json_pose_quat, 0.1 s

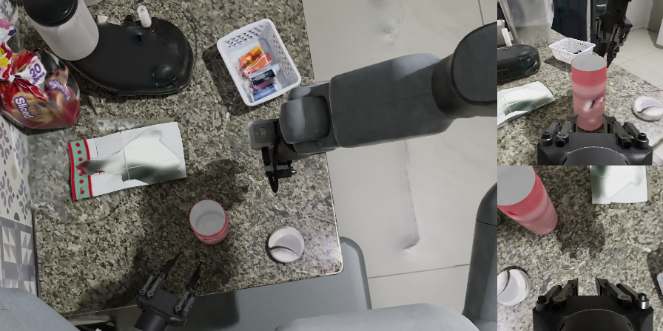R 384 -35 75, -1 19 -98, 100 5 0, 28. L 226 124 96, 72 -48 -50, -56 -83 -1, 39. Camera 127 31 1350, 20 -3 -98, -13 -99 0
{"right": {"position": [0.384, -0.035, 0.075], "rotation": [0.070, -0.686, -0.721, -0.068], "gripper": 0.028}, "left": {"position": [0.226, 0.124, 0.096], "rotation": [0.144, 0.828, -0.256, 0.477], "gripper": 0.039}}

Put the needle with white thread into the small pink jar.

{"right": {"position": [0.377, -0.032, 0.073], "rotation": [0.069, -0.673, -0.734, -0.064]}, "left": {"gripper": 0.040}}
